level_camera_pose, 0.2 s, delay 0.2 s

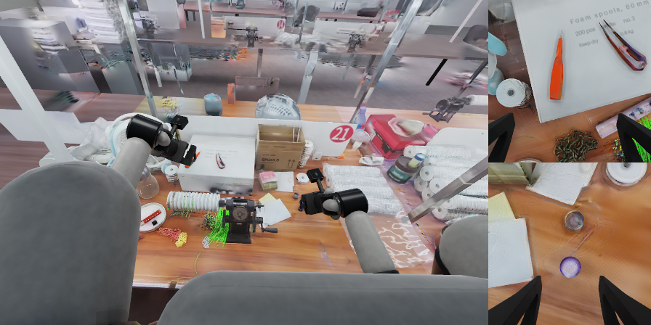R 259 609 407, -15 83 54, 97 0 26, 49. L -196 483 503, 19 83 52, 94 -1 -33, 89. Base. Camera 689, 3 71 70, 100 -4 0
R565652352485583554597500526049 L451621376519583552594499467089 B500500500

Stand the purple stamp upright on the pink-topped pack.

R564661356485583554597500526050 L451621376519583552594499467090
